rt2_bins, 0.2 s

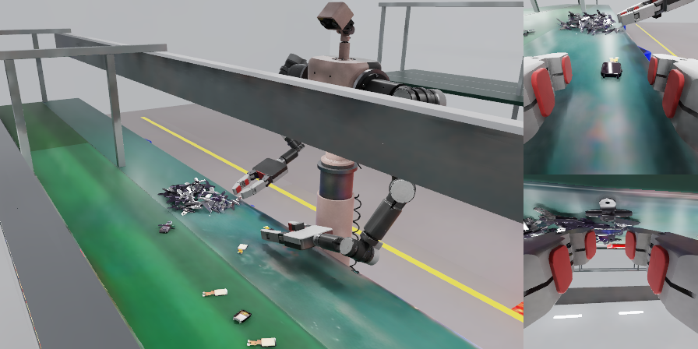R 293 -342 48, 92 23 -32, -23 97 2, 46. L 308 51 40, 7 -96 -28, -100 -6 -3, 106. Base. Camera 1096 1450 855, -43 -84 -34, -89 46 0

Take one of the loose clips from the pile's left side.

0 129 128 125 128 128 128 145 128 128 128 128 128 128 1 128 128 128
